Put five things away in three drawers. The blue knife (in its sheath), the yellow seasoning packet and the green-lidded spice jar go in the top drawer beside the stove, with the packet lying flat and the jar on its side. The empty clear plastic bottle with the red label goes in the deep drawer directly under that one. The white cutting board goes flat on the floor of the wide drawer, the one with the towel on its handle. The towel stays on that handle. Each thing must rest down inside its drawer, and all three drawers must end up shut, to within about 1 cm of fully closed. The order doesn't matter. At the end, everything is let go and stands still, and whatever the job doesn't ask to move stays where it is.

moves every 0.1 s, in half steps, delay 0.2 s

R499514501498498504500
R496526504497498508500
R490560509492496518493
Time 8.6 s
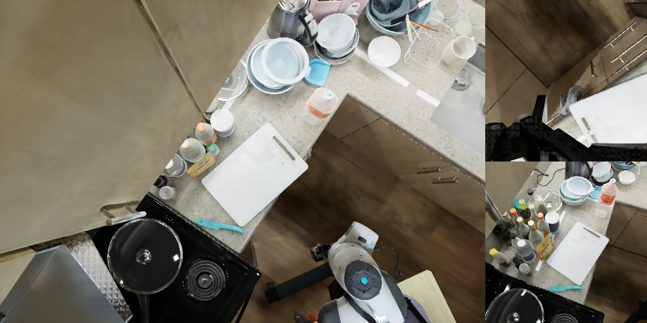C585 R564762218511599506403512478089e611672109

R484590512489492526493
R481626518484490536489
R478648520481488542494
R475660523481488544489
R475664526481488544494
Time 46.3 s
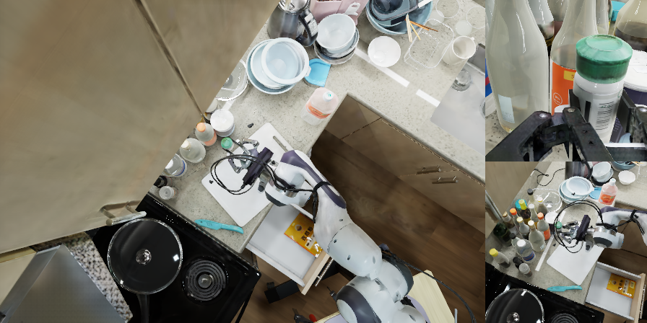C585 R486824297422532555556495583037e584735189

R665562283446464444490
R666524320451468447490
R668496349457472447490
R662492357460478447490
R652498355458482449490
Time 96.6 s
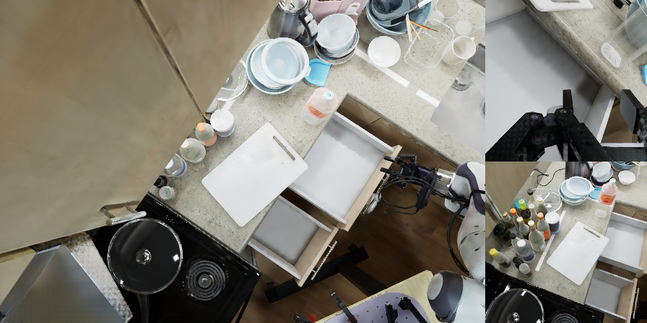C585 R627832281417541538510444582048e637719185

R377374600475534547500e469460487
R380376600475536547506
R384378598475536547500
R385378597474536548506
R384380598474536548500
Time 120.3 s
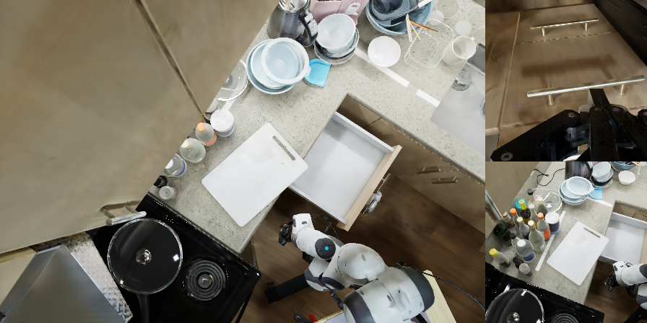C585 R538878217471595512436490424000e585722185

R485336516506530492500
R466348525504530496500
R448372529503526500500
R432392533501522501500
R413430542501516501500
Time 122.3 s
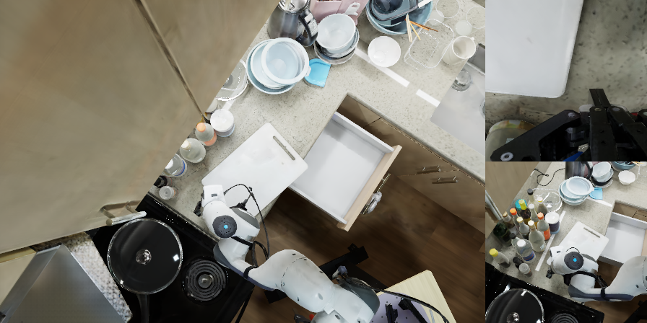C585 R459847252472593525434501425000e559734174

R482542525
R489530515
R495520507
R499512501
R501510499
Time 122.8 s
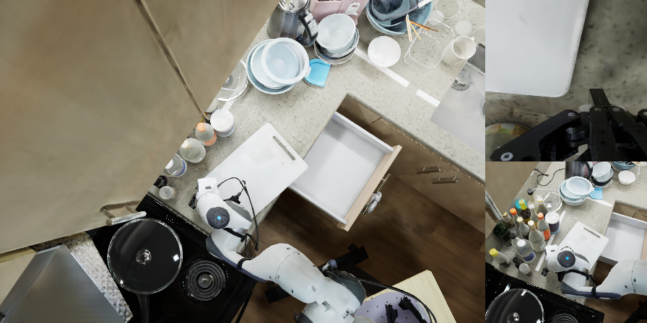C585 R454854258471592526433501425000e557749174

R503508497
R504510496
R504508496
R504506499
R504504502
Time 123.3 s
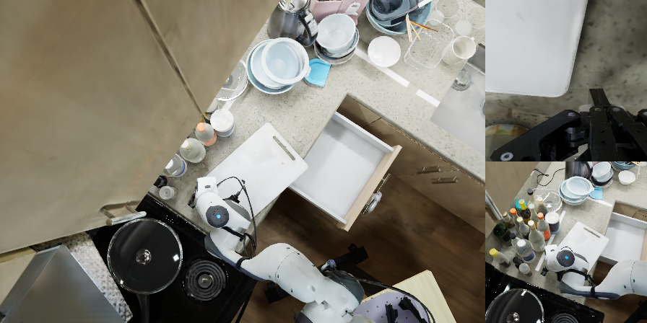C585 R453855258471592525433500425000e556751174

R504502502
hold
hold
hold
hold
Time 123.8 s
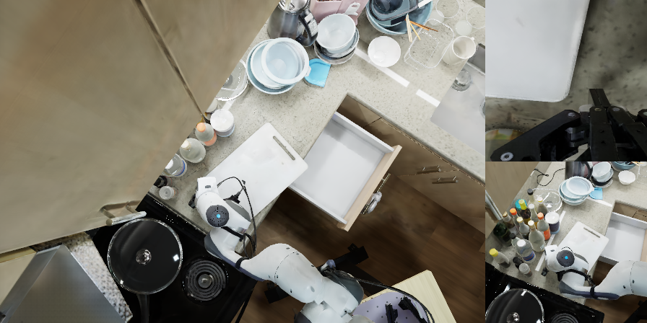C585 R454856258472593525434500425000e556751174

hold
R500500500
R500504500
R500508500
R500512500
R500514500
R499516501
R497514503
R497512503
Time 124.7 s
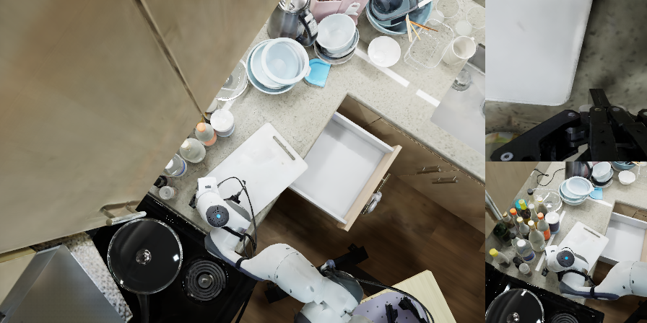C585 R454857258472593525434500425000e556752174

R497510503
R496508501
R496506501
R497508503
R500508503
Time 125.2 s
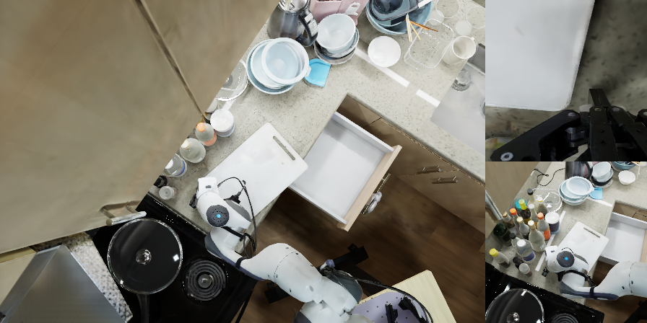C585 R454858258472593525434500425000e556753174

R503508503
R507508505
R512508508
R521508511
R529510514
R536510516
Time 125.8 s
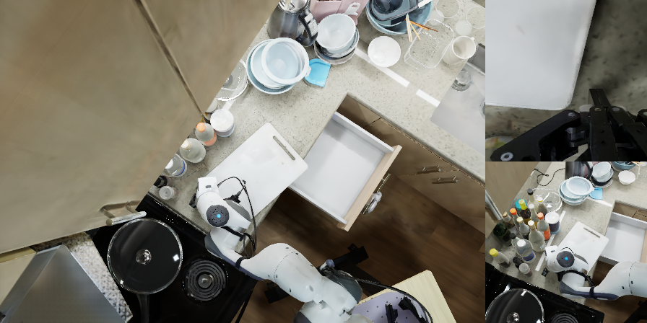C585 R454858258472593525433500425000e556754174

R543512515
R546514512
R553512511
R559516508
R562516505
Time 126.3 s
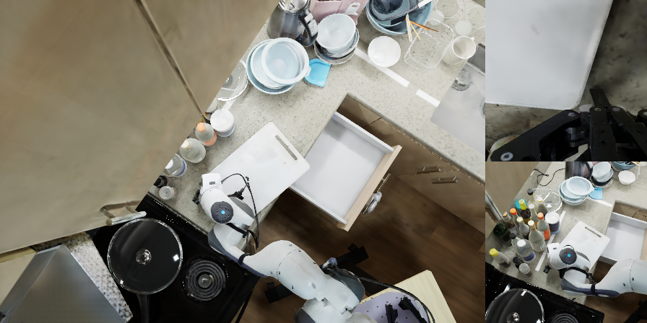C585 R457858262472592527433501426000e557753175

R564512504
R564514501
R554516494
R550514492
R547512489
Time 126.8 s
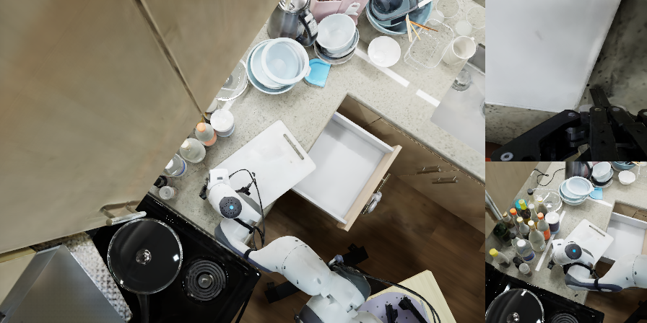C585 R464858267472592527432501426000e560751178

R547506489
R540508488
R540508488
R537512487
R539512489
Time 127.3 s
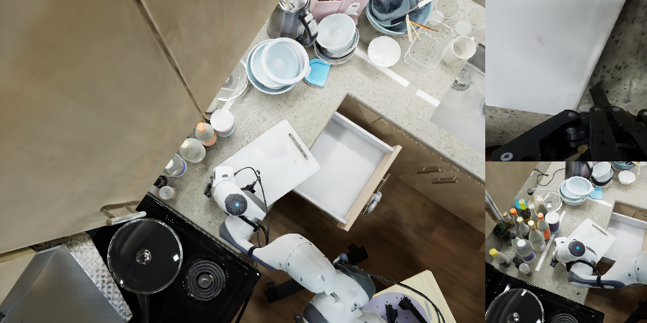C585 R468858268472592527432501426000e562749179

R536512489
R536512489
R533512486
R529512484
R526512484
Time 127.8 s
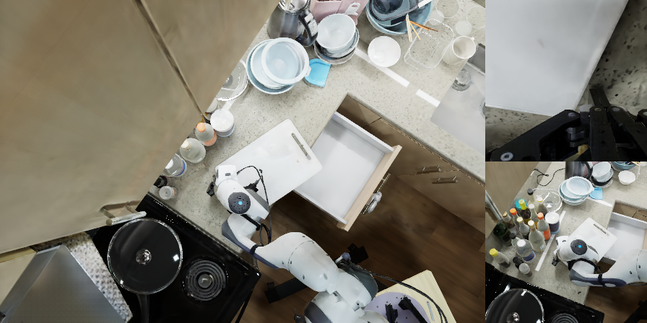C585 R471858269472592527432501426000e563748180

R525512483
R500500500500500500500
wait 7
R500492500
R500486500
R508468500499502499500
R516450499499504499500
R545430496496512493500
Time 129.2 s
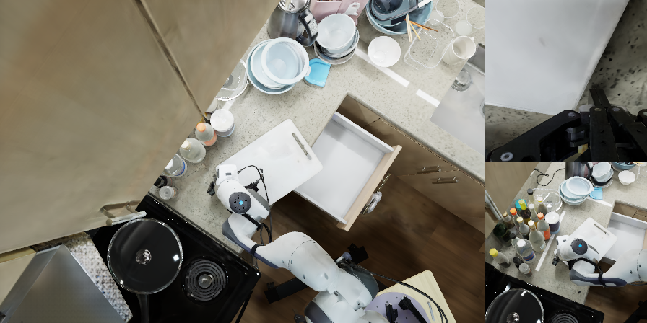C585 R471858270472592527433501426000e564747180

R574418492493518490500
R618414487489526483500
R652414482488534478500
R675416478487538474500
R685418471487542474500
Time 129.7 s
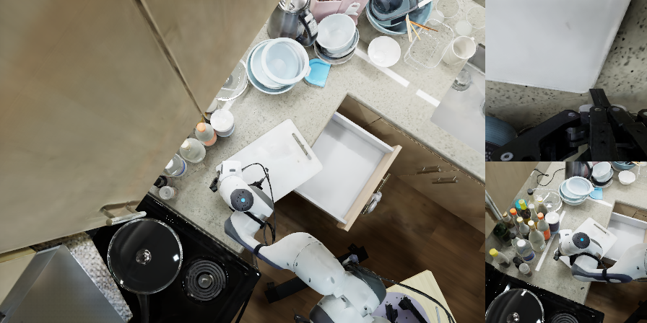C585 R478847273477593528426502433000e566737180

R683422465488540473500
R679426461491536473500
R665440455501524469500
R654452451512512462500
R635472443525494453500
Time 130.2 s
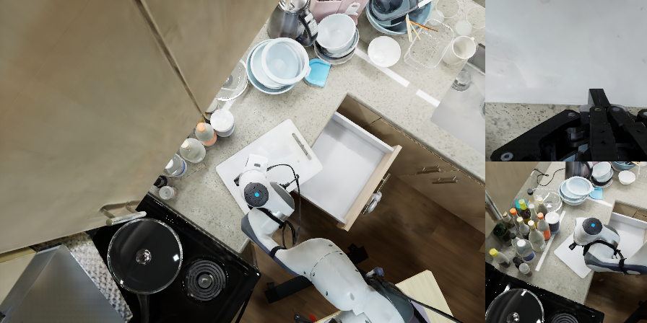C585 R507835275499596526414512451000e571718176

R619484434532480446500
R605492431538468444500
R596496433541462444500
R593500436542458445500
R593500439540458447500
